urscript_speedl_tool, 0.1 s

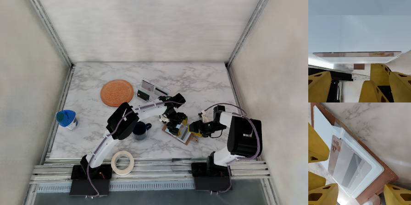R 239 942 371, -66 75 6, 74 67 -6, 49. L 182 929 381, 53 79 -32, 53 -2 85, 64. Camera 970, 2 86 51, 100 -2 0

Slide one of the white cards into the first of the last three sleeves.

speedl(in_tool([0.000, 0.000, 0.000, 0.00, 0.00, 0.00]), a=5) # right
rq_move(117) # right
speedl(in_tool([-0.003, -0.002, 0.002, 0.00, 0.00, 0.00]), a=5) # left
rq_move(84) # left
